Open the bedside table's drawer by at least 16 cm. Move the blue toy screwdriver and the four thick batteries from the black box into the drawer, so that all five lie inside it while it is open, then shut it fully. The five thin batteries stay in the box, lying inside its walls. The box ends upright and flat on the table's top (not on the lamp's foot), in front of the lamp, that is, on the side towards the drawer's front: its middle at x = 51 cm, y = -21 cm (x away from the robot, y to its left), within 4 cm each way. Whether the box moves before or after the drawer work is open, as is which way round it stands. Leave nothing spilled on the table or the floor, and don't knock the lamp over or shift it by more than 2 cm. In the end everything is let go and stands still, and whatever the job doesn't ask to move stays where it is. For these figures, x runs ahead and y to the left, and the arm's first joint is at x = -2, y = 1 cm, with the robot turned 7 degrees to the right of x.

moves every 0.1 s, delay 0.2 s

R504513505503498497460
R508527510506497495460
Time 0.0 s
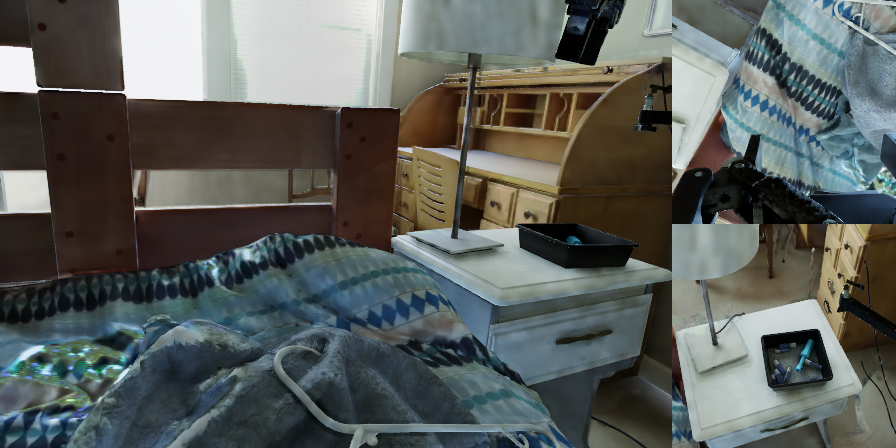C515 R562492374486598517441506420088e675393317

R511539515508495493460
R513545518510495492460
R513547519510495491460
R512546519510496491469
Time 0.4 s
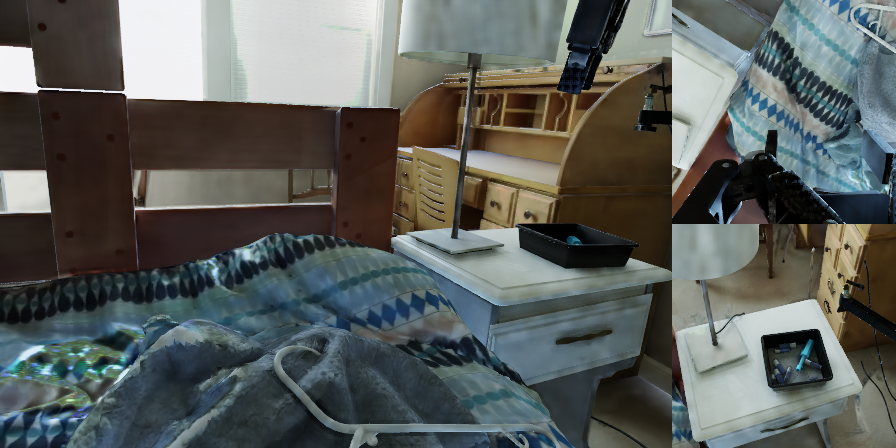C515 R565501377491597523445515418055e672392318

R511545519510496492479
R510544519510495492489
R510544519510495492500
R510545518509495492500
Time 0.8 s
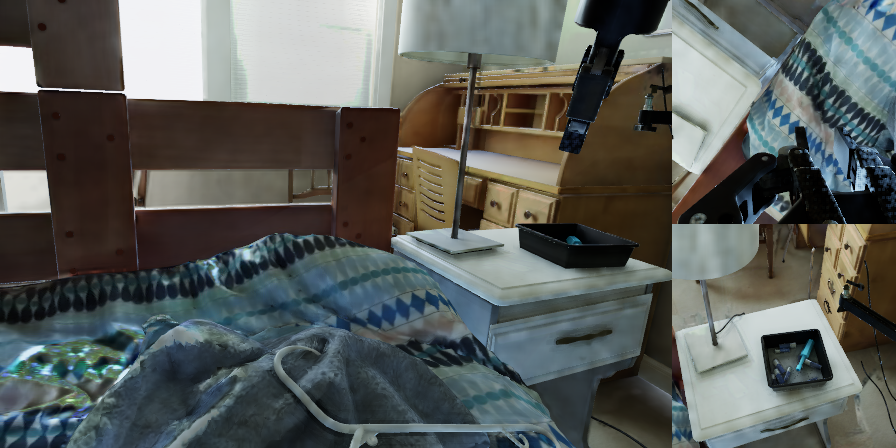C515 R570514382499594533452529417024e664392323

R510545517509495493500
R509546517508495493500
R509546517508496493500
R509546517508496493500
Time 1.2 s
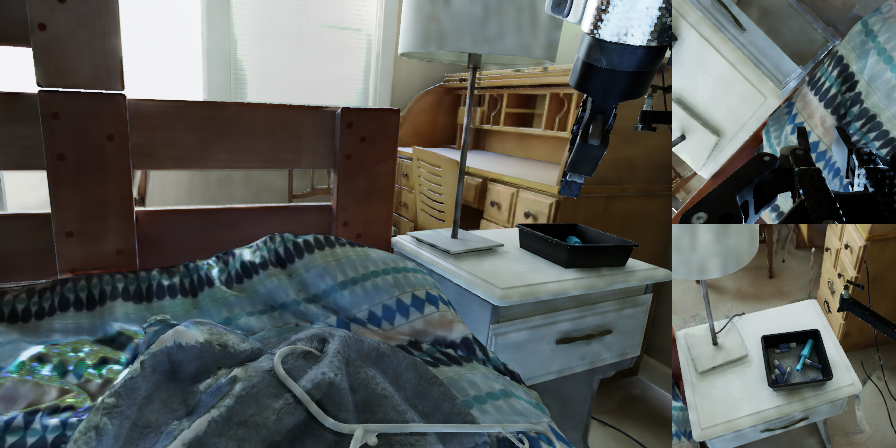C515 R574527388506590543461542418024e655392331

R507544519509496493500
R507543521509496492500
R507542523510496492500
R508542524510496492500
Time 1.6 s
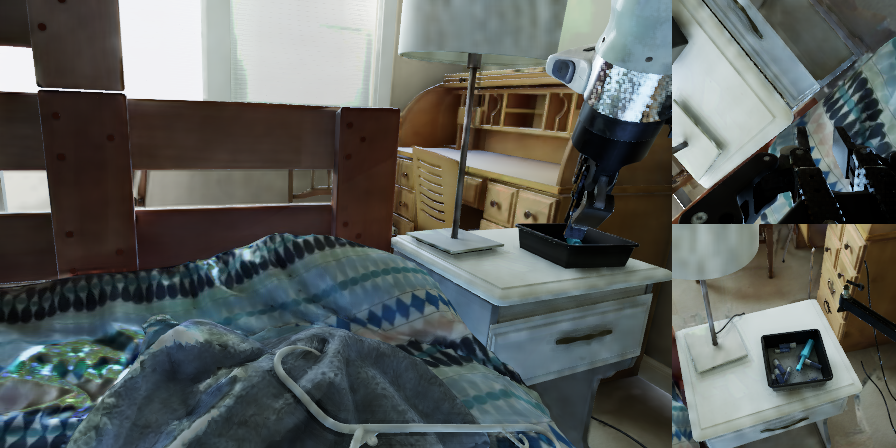C515 R580540392510585551469552420024e646395342

R510542526510496492500
R512542526510496491500
R513542526511496491500
R513541526511495491500
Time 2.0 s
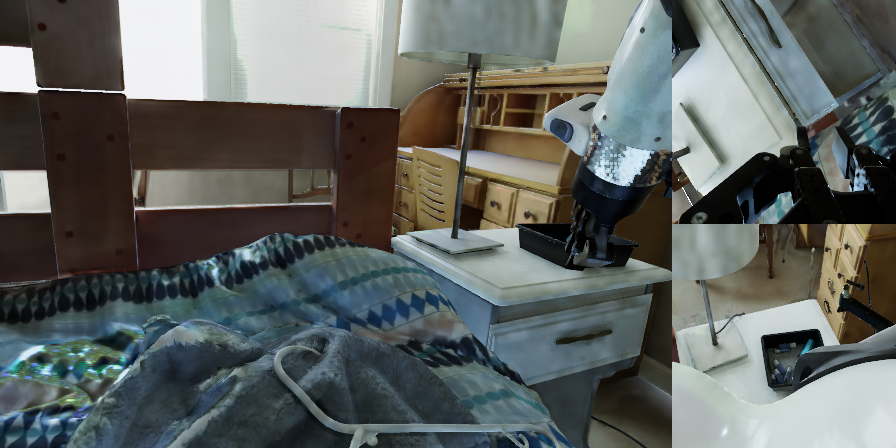C515 R585552397515579559479561424024e637401354

R514541526511495493500
R515540526510496493500
R517539527509496494500
R518538527509496494500
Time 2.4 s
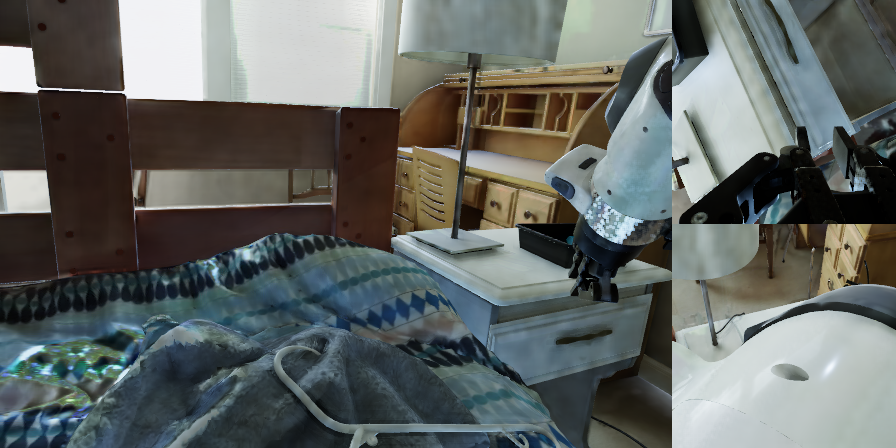C515 R592563403518572567488570429024e629409364

R519537528509496494500
R521536528509496494500
R521535528509496494500
R522535528509496495500
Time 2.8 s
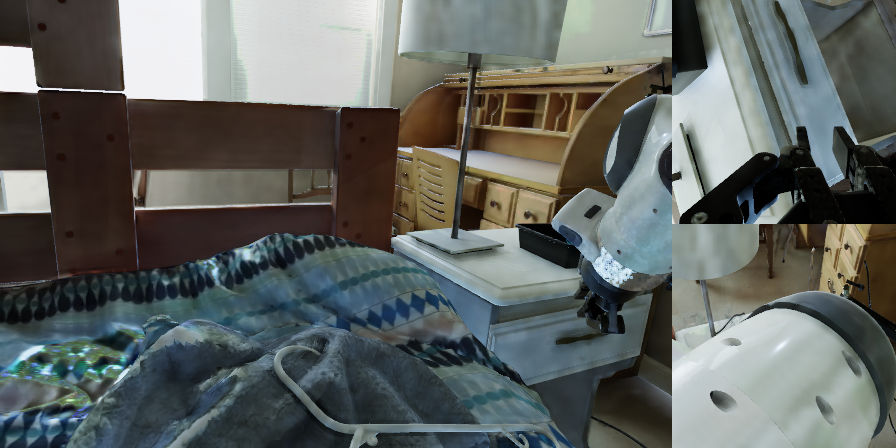C515 R600574410520565573497575434024e623418371

R523533528510495495500
R524533529510495495500
R525532529510495494500
R526531529509495494500
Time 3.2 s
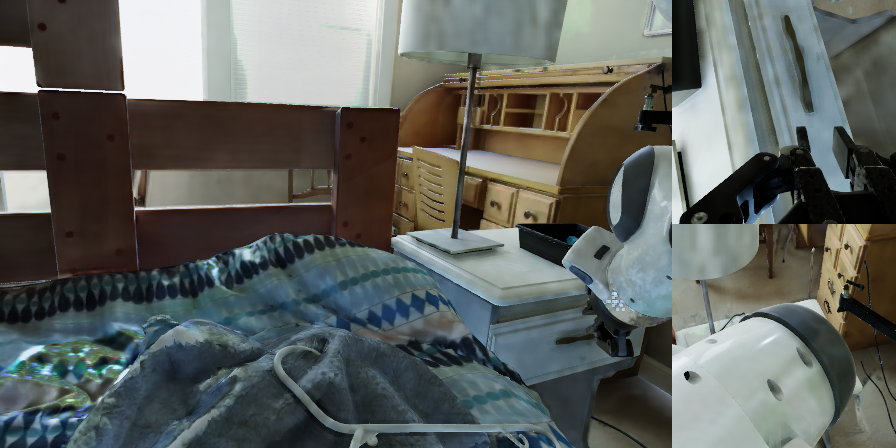C515 R608583417521558579504580440024e618428377

R516522522507497497500
R514520520507497497500
R512517520507497498500
R512516520507496498500
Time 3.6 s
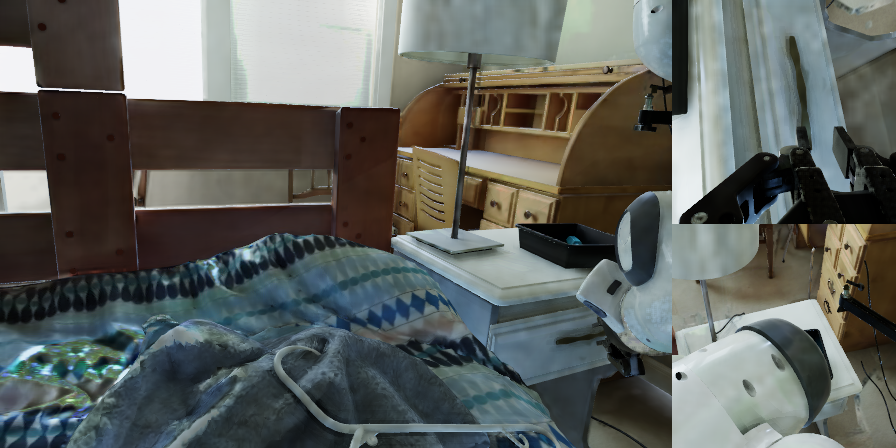C515 R616591423522552582511583445024e614438382

R508512516505497498500
R507511514505497499500
R505509513505497499500
R505508513505497499500
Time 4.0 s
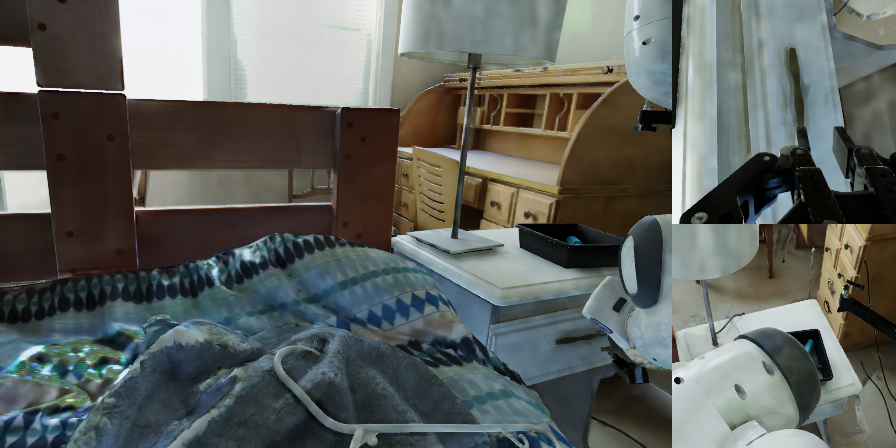C515 R621595426522549585514584448024e612444383

R505507512504497499500
R504507511504498500500
R503506511504498500500
R503505511504498500500
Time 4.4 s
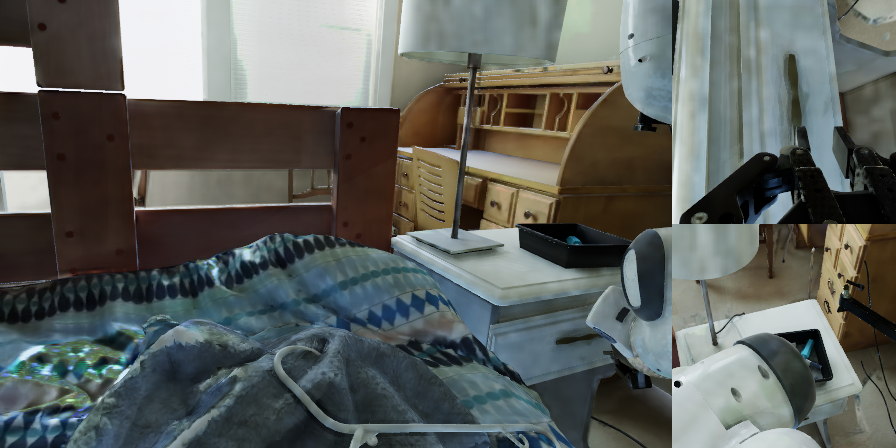C515 R623597428522547586517585450024e611447384

R503505511504498500500
R501504509504498500500
R499502507503498501500
R498501506503498501500
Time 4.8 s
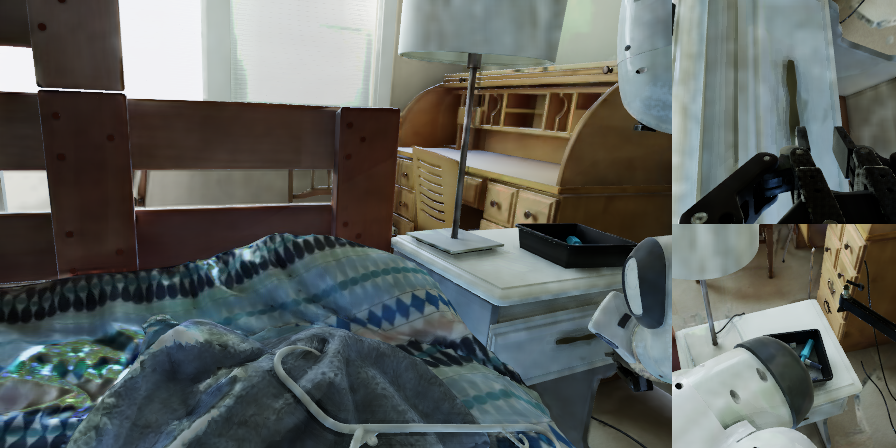C515 R625599430522545587518585451024e611449385

R497500506502498501500
R497499506502498501500
R497499506502498501500
R498499505
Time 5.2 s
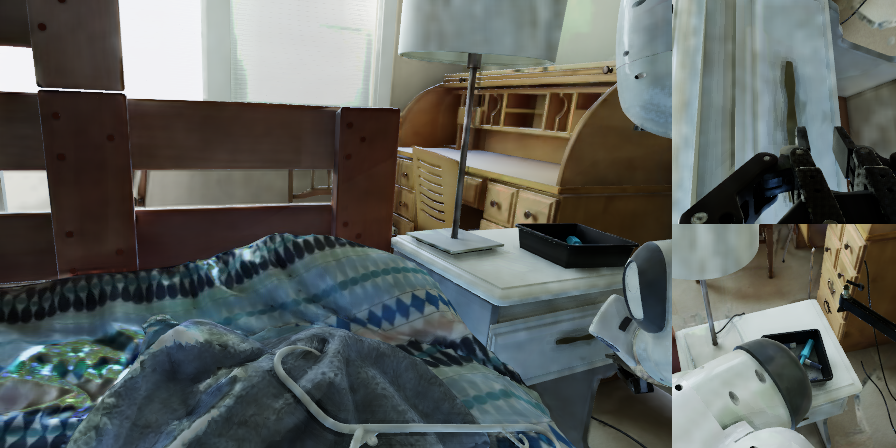C515 R625599430521545587518586452024e610450385

R499499503
hold
hold
hold
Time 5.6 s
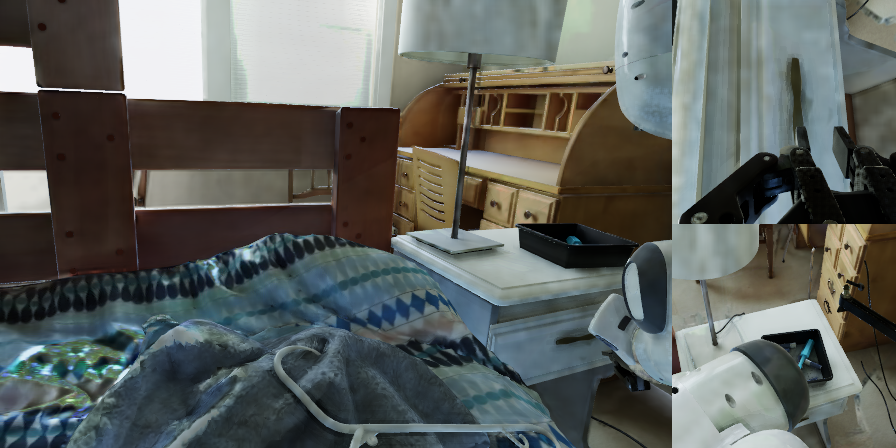C515 R624599432520543588518586453024e610451385

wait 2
R501501510
R501502520
R501503519
R502506520
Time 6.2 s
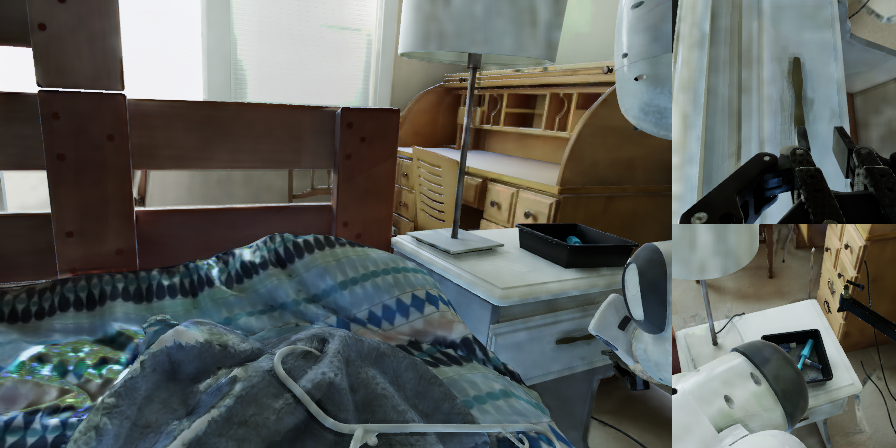C515 R624598433519542589519587454024e610451385

R503509517
R504510517497502499500
R504510515497502499500
R504510512497502499500
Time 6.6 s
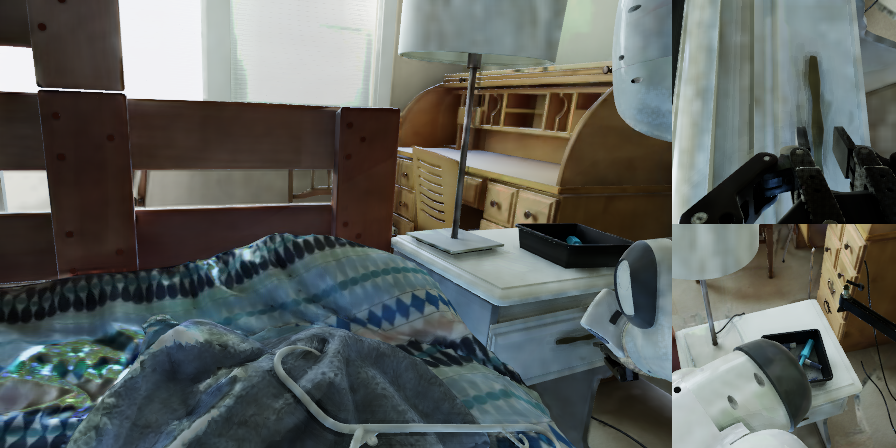C515 R624599439518541589518588456024e611452386

R504510510497501499500
R504510508497501498500
R504510508496501498500
R504510508496501498500
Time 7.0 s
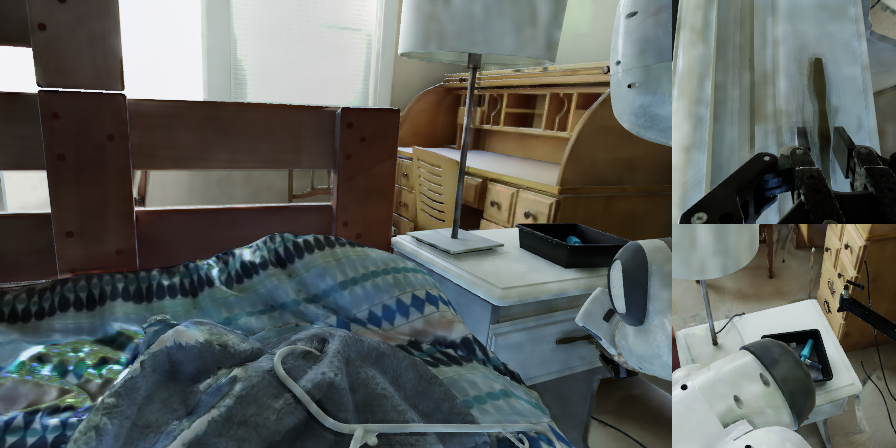C515 R625600443519540589517588456024e611453387

R503508506496500498500
R503506504496500498500
R502505501496501498500
R502505500497501498500
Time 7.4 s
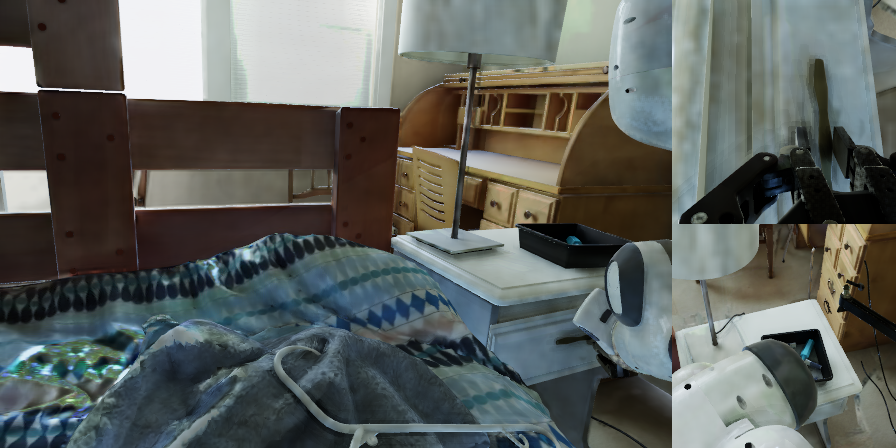C515 R625601445519541589517588456024e612454388

R501505500497501498500
R502505499497501498500
R502504499497501499500
R502502499
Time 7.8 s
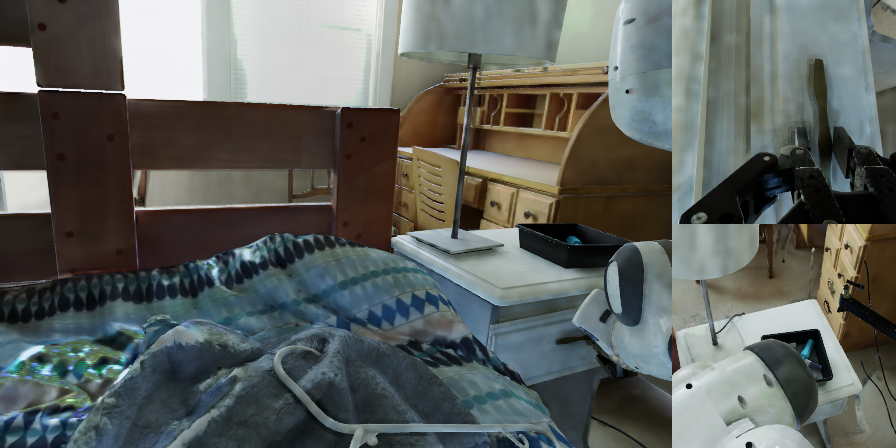C515 R625602445519542589518588455024e612455388

R501501499499501500476
R499500499499500500476
R498499499500500500480
R498499499500500500488
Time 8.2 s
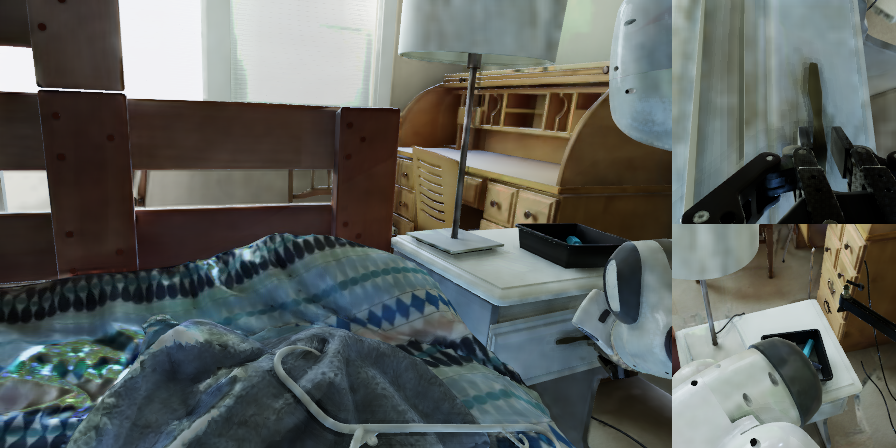C515 R626603445520543588518587453013e613455389

R498499499500500500488
R498499499500500500488
R498499499
R498499499
R498499499
R498499499
R498499499
R498499499
R498499499
R498499499
R498499499
R502499491497501497490
R505499483494503495490
R510499471490505491490
R515499459486507488490
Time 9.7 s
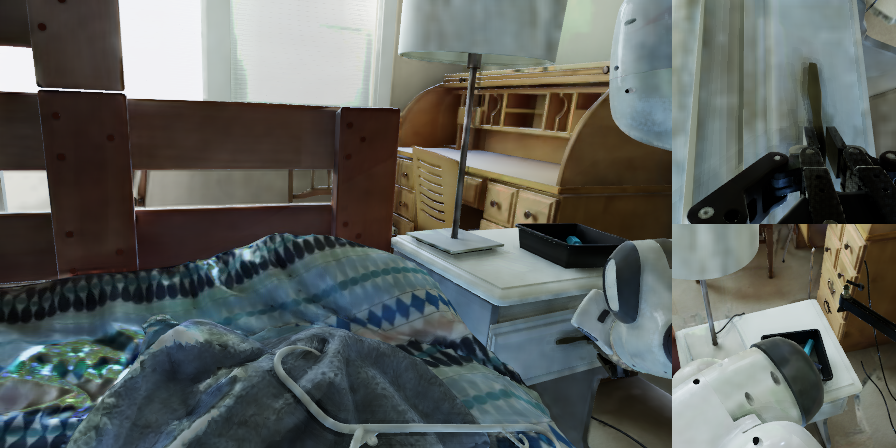C515 R626603445522544587520586452013e613454389

R519499450484508486490
R522500444482508485490
R523500442482508486490
R523500442482508486490
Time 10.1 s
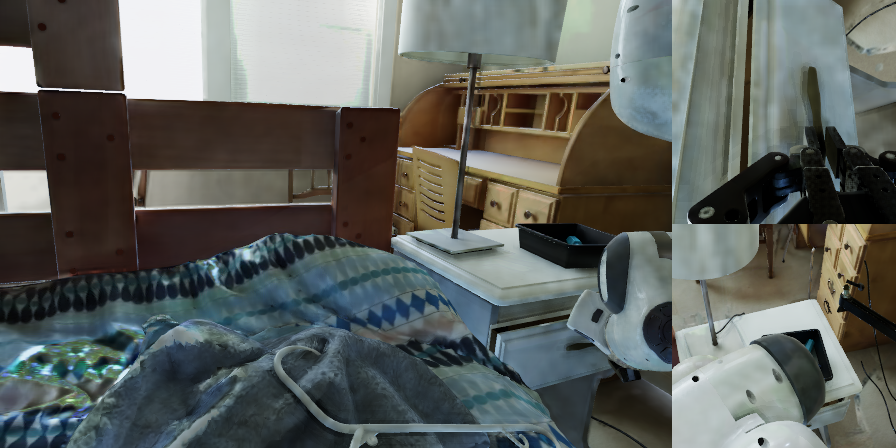C515 R630602437535549580526576441012e613451388

R520500449484507488490
R517501456487506491490
R512501468491504495490
R508501478494502498490
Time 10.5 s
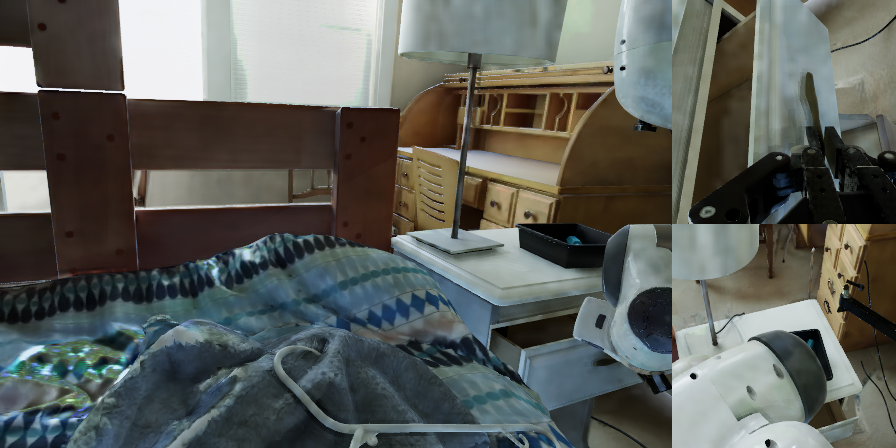C515 R635602425547554569531563429010e614448387

R505501484496501499491
R504501486496501500491
R504501487497501500514
R504501487497501500511
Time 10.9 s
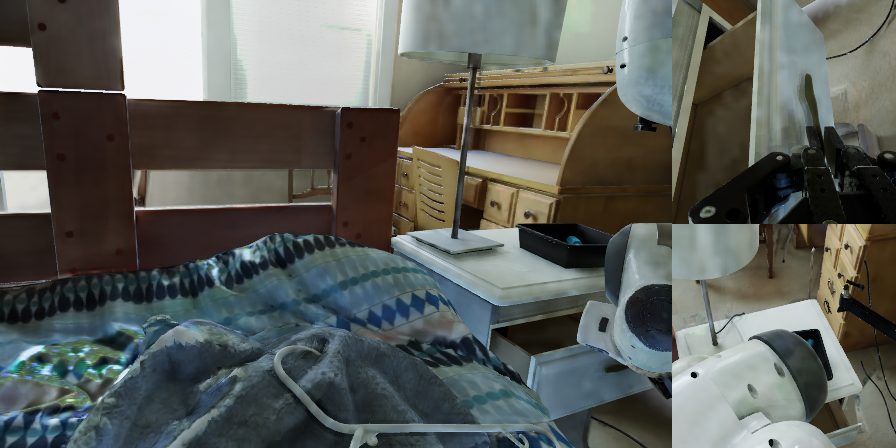C515 R636602422549555567532561427010e614448387

R504501488498501501511
R505499493
R505498496
R505498496
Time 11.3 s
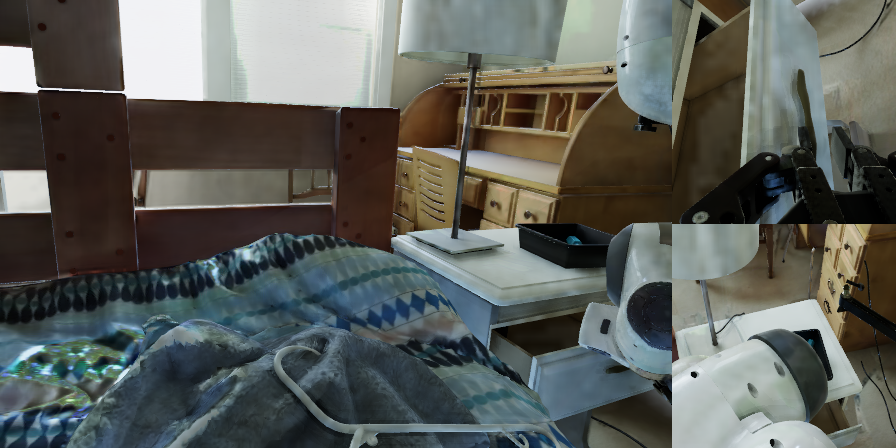C515 R636603420549557566532559426021e614447387

R500493491
R495488487
R489481481
R484475477
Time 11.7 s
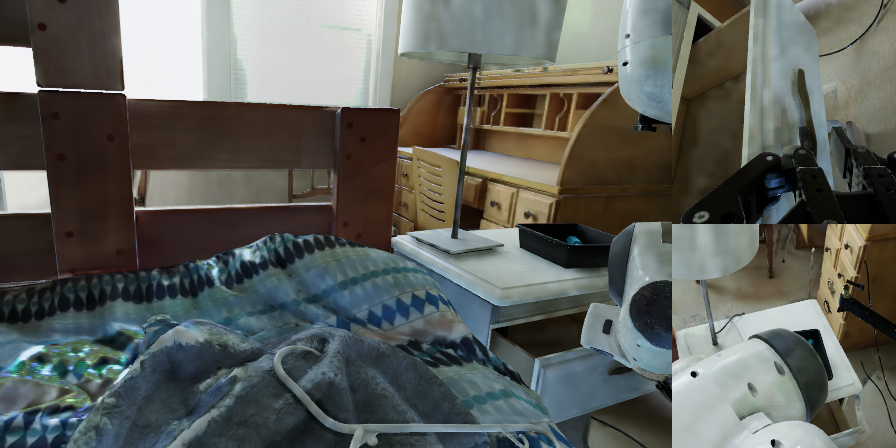C515 R635602418549558565531558425021e614446386

R483459487497496504479
R483443501492491508479
R487434521489489511483
R491428536488488513493
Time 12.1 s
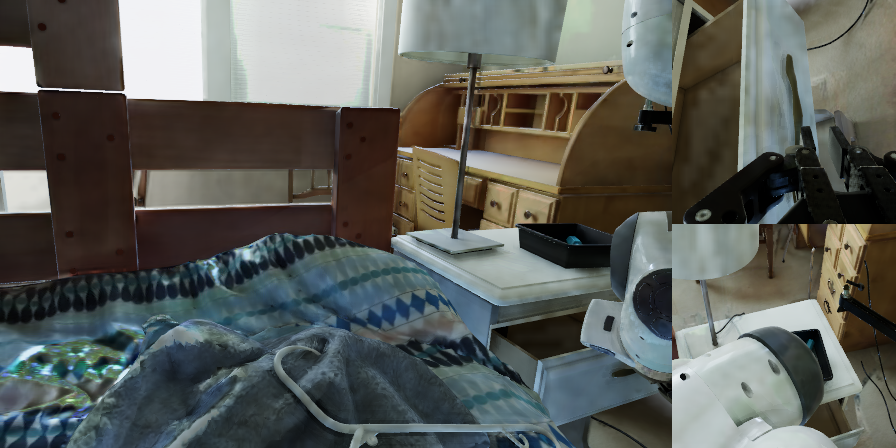C515 R629598409546563562530555422008e616437383

R495442547489489512500
R497460552491491510500
R494479553492491508500
R490493552493492507500
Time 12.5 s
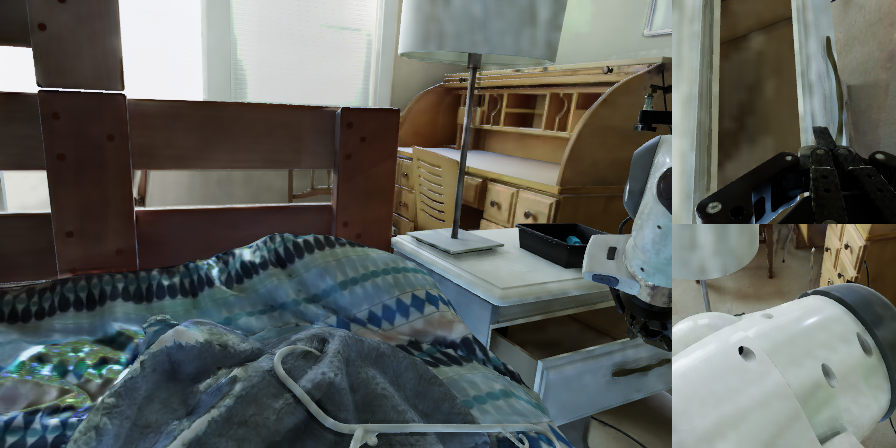C515 R623582418529578556531547418000e629421380

R490512544496493505500
R493527537499495503500
R498541526500497501500
R500552518
